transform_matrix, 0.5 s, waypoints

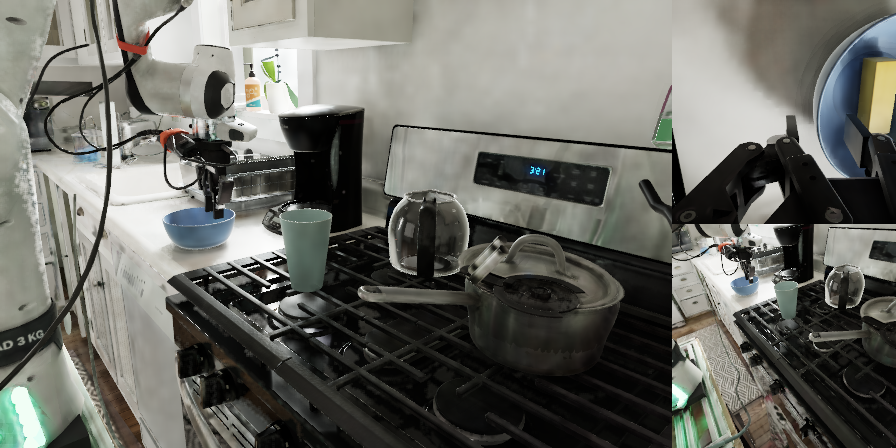R 433 382 101, 0 16 -99, 1 99 16, 40. Camera -10 -605 379, 60 75 -28, 78 -63 0
matrix: -1.000 0.006 -0.001 0.433 0.005 0.987 0.161 0.382 0.001 0.161 -0.987 0.101; gripper: 0.040

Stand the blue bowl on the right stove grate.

matrix: -1.000 0.006 -0.004 0.433 0.005 0.987 0.163 0.392 0.005 0.163 -0.987 0.056
